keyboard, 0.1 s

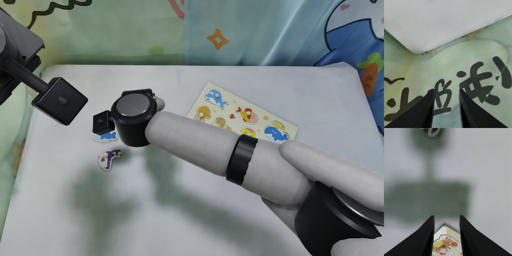R -72 548 203, 1 100 -5, -16 5 99, 27. L -243 294 184, -37 91 19, -45 0 -89, 27. Camera 607, 6 93 38, 100 -6 0

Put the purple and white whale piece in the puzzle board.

R> a14 f1 s5
